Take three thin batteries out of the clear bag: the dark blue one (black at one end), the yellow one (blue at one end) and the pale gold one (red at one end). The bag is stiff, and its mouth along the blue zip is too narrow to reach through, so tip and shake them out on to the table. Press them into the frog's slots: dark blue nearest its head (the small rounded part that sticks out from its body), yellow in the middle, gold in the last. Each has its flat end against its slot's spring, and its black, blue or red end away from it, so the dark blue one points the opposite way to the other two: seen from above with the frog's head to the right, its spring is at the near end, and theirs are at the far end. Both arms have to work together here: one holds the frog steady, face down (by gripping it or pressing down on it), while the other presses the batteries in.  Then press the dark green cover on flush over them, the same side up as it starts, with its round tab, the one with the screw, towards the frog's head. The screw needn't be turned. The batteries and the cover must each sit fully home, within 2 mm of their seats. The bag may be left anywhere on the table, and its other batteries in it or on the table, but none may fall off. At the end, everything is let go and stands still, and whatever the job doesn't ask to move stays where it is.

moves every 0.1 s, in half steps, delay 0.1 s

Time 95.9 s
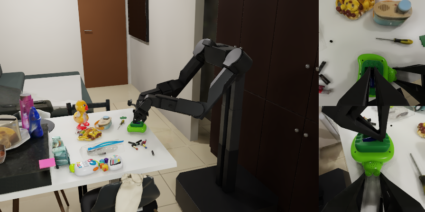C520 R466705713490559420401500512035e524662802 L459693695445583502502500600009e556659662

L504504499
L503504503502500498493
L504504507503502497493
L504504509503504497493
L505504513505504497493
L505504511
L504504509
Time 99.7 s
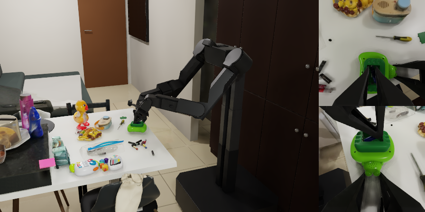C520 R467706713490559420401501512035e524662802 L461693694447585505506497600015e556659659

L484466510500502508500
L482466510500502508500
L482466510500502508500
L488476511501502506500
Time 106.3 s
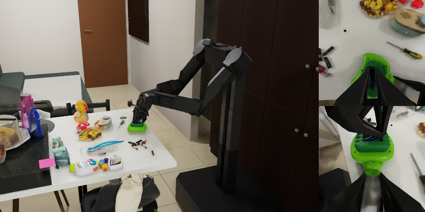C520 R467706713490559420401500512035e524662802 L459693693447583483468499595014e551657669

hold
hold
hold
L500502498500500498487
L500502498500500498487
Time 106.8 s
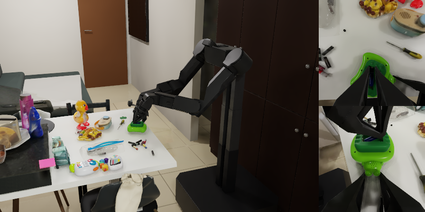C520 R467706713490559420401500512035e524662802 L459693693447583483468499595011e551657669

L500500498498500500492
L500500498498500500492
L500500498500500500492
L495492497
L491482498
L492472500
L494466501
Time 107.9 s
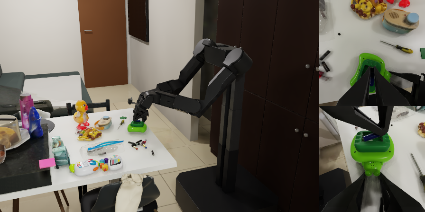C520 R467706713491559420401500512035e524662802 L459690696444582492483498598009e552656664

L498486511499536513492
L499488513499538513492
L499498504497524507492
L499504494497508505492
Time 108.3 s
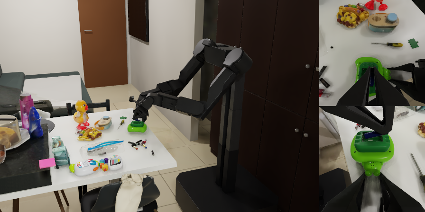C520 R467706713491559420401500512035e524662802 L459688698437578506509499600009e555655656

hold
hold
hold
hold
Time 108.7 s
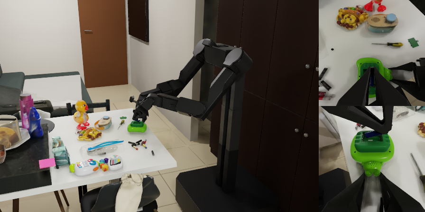C520 R467706713491559420401500512035e524662802 L458688697436576507511500599009e555655654

L502504500
L502510500
L504514499
L506520499
L508518498
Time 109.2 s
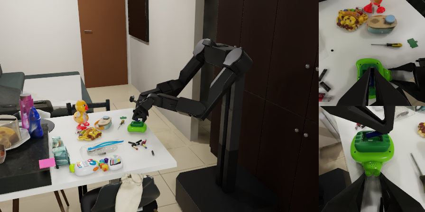C520 R467706713491559420401500512035e524662802 L458688698435575508512500599009e555655655

L507522496
L505520497
L505518497
L505516497
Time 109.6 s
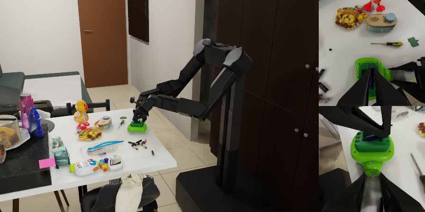C520 R467706713491559420401500512035e524662802 L459690698435575508512500599009e556656655

L503510497
L503508497
L503508497
L503508497
L503508497
L503506497
hold
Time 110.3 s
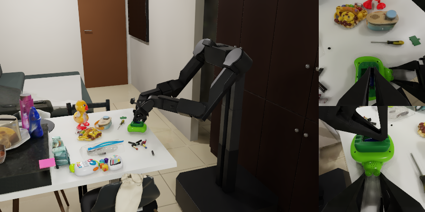C520 R467706713491559420401500512035e524662802 L459692698435576508512500599009e556657655

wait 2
L502502500500498498492
L505504497
L508506498501500496492
L508508500
L510508498499500496492
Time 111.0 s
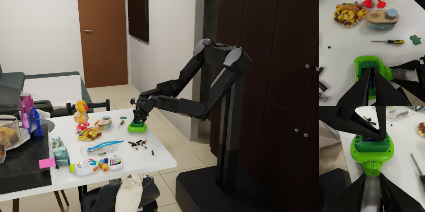C520 R467706713490559420401500512035e524662802 L459692698436577508511500599009e557657655

L509510496
L510510498
L508508498
L506508501
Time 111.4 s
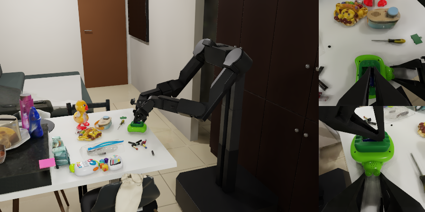C520 R467706713490559420401500512035e524662802 L460692697437577507511500599009e557657654

L506508501
L506506501
L506508501
L506506501
L506506501
L504506501
L504506501
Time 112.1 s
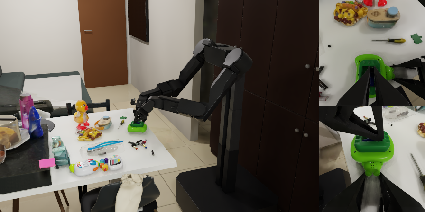C520 R467706713490559420401500512035e524662802 L460692697437577508511500599009e557657654

L502506502
L502506502500500498514
L502506502499500496513
L502506502500500498512
L502506510
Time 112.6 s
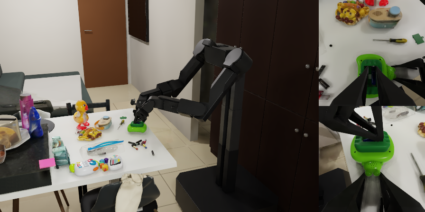C520 R467706713491559420401500512035e524662802 L460693696437577506510500599019e557657654

L502506510
L502506510
L502506510
L496494509
L487482507500502502500
L481470506499502504500
L473460506500502508500
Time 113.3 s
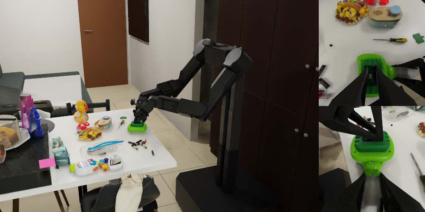C520 R467706713491559420401500512035e524662802 L461693696438578506510500599020e557657654

L473460506500502508500
L479470509499502506500
L479470507499500506500
L479470509501500506500
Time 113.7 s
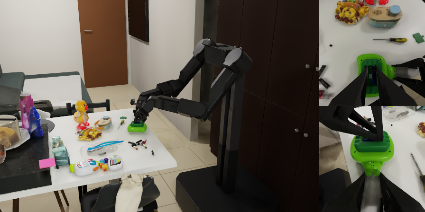C520 R467706713491559420401500512035e524662802 L460692696438578507511500599021e557656654

L479470509501502506500
L479470507499502506500
L484474504
L491486506
L496494509
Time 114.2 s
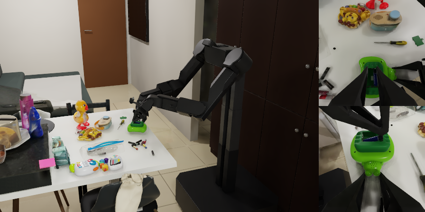C520 R467706713491559420401500512035e524662802 L459690695437577506511502599021e556655653

L498494509
L498496509
L499496504
hold
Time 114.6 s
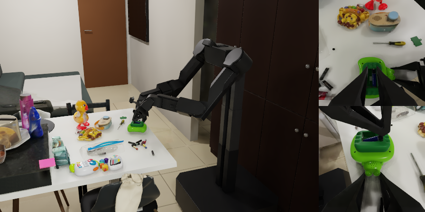C520 R467706713491559420401500512035e524662802 L458689696436577506511501599021e555655654

hold
hold
L508512506502500498480
L517526511503500495480
L517526511503500495492
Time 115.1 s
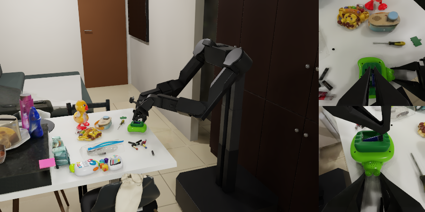C520 R467706713491559420401500512035e524662802 L458689696436577506511501599004e555655654

L517526511
L521532512503500495500
L523532511503500493500
L523532511503500493500
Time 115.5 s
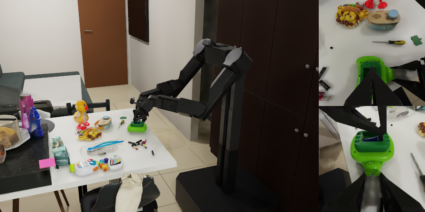C520 R467706713491559420401501512035e524662802 L459691697436577507511500599000e556656654

L525538513502502491500
L527540512502502491500
L527542510502500491500
L529544510502500489500
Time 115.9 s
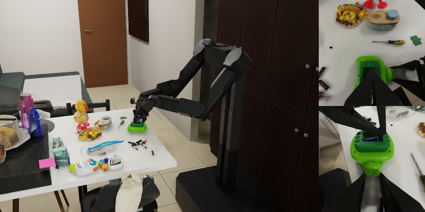C520 R467706713491559420401501512035e524662802 L459691697436577507511500599000e557656654

L530546507502500489500
L530546507502500489500
L522534505502500491500
L518526506501502494500
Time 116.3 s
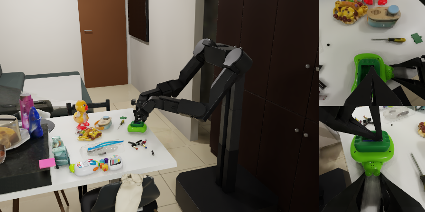C520 R467706713490559420401501512035e524662802 L461693697437577507510499599000e557657655

L516524507501502494500
L516524507501502494500
L516524507501502494500
L515524505501502494500
L516524507501502494500
L515524505501500494500
L515524505501500494500
L515524505501502494500
L516524507501502494500
L515524505501500494500
L515524505501500494500
L491486496498500500527
L466450485495500507527
L464448486496502509521
L472452494498502509500
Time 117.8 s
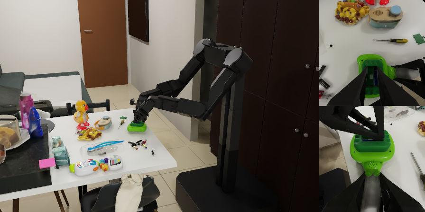C520 R466706713490559420401501513035e524662802 L459691696437577506510501599025e556656654

L499484478497514505500
L517500459497526505500
L528506418493528506500
L532516388491526504500
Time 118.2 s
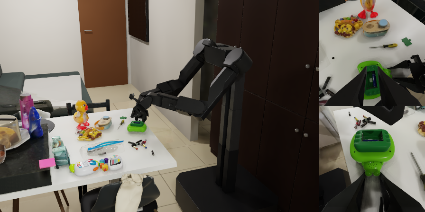C520 R466706713490559420401501513035e524662802 L457684696434573516527503596026e556652649

L532514396491528504500
L526506408491532506500
L524502406491532504500
L526510400490528502500
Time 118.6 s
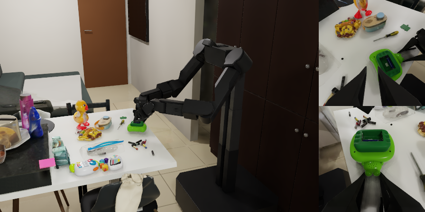C520 R466706713490559420401501513035e524662802 L463685682436570531551509586026e564647633

L529516395490528502500e528460444
L532520396490528500500
L527518393490526502500
L524510390489526505500
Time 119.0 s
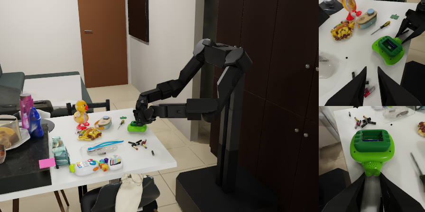C520 R467706713490559420401501512035e524662802 L469686669443568546572514568026e567639623

L526518389488526503500
L529526395488526501500
L528534397492514500500
L528536399494504499500
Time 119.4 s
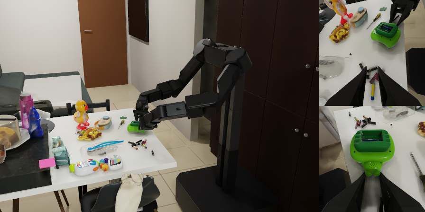C520 R467706713490559420401501512035e524662802 L473687655451567556585522549026e565629619

L526534424493498497500
L524532435495498497500
L523526446498504500500
L521530438
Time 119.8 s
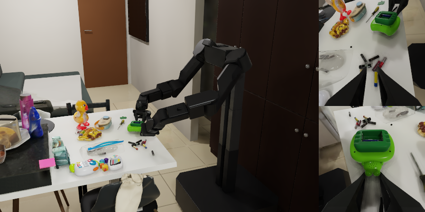C520 R467706713490559420401501512035e524662802 L476692645452567557586524544026e565626617

L517524449496498499500
L515522460
L514520464496500499500
L512520464
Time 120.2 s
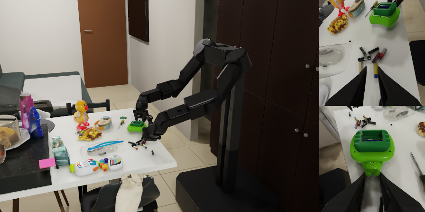C520 R467706713490559420401501512035e524662802 L478696639453567558587524543026e564624618

L509516469498500498500
L508514473
L504516481
L501518496
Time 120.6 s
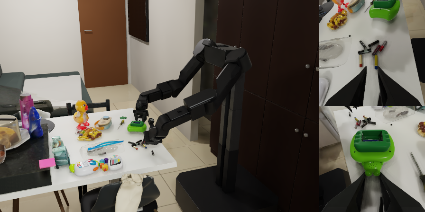C520 R467706713490559420401501512035e524662802 L480699634453567557587524543026e563624618

L500518502
L504514499
L505512497
L507510494
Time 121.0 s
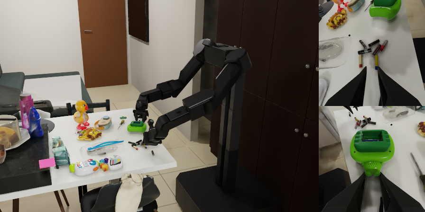C520 R467706713490559420401501512035e524662802 L479700634453567557587525543026e562624619

L507510496
L505510497
L506510499
L503506497
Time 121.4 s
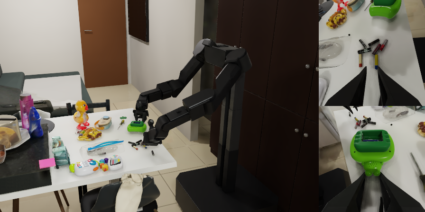C520 R467706713490559420401501512035e524662802 L479700634453567557587525543026e562624619

L502504500
hold
hold
hold
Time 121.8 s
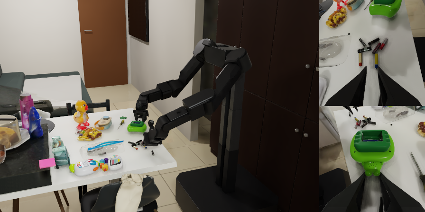C520 R467706713490559420401501512035e524662802 L480700634453568557587525543026e562624619

hold
L497504507
L496506509
L496506511
L494506512
L496508511
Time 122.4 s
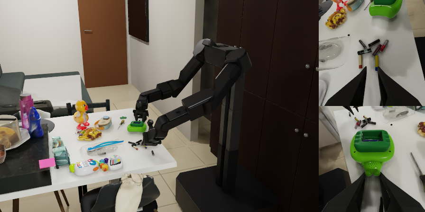C520 R467706713490559420401501512035e524662802 L478701635453568557587525542026e561624620

L496508511
L502512510
L506516509502500498500
L508514506
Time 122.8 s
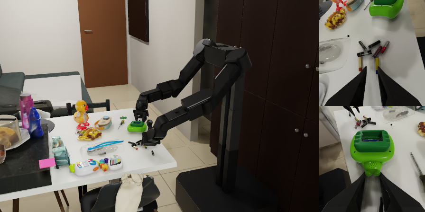C520 R467706713490559420401501512035e524662802 L477702637453568556587526542026e560625621

L510514506
L511514504502500498500
L513516505503500495500
L513516505
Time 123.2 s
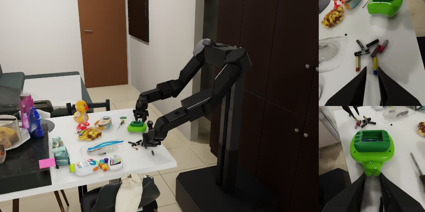C520 R467706713490559420401501512035e524662802 L478704637454568556587525542026e560626621

L511516504
L512514506
L512514506503500497500
L512514506
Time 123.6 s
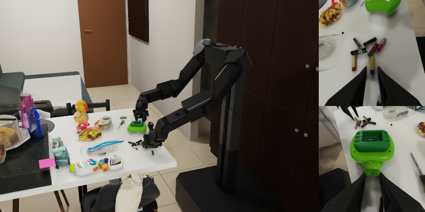C520 R467706713490559420401501512035e524662802 L480706638454568557588523542026e560627622

L515520505501498496500
L518522506
L500500500500500500500
L500500500
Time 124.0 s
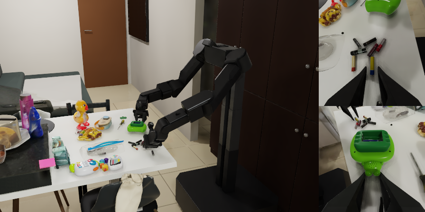C520 R467706713490559420401501512035e524662802 L480706638454568557588523542027e560627622

L500498502
L501498504
L500502502500500500474
L502506500500500500474
L500504502502500500487
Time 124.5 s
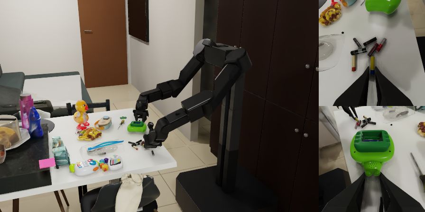C520 R467706713490559420401501512035e524662802 L480706638454569557588523542011e560627622

L501504504502500500492
L499472515501492496492
L496442528500486492492
L499440549505482493492
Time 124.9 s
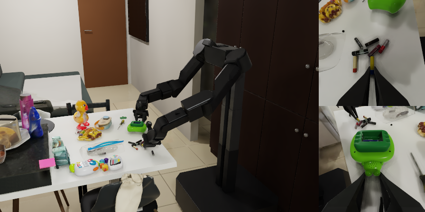C520 R467706713490559420401501512035e524662802 L478704640455572553586521546009e561628621

L496454546502472491492
L497466560504472489492
L499468568505472487492
L493462567504472489492
